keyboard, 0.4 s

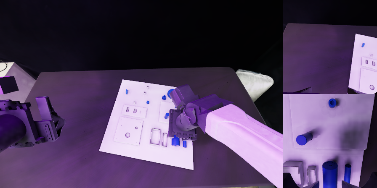R 145 505 101, 2 99 13, 99 0 -14, 45. L -254 324 100, -6 68 73, 100 0 8, 74. Camera 554, 0 85 52, 100 0 0

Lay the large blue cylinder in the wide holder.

R> d1 f7 s2 k1 l1
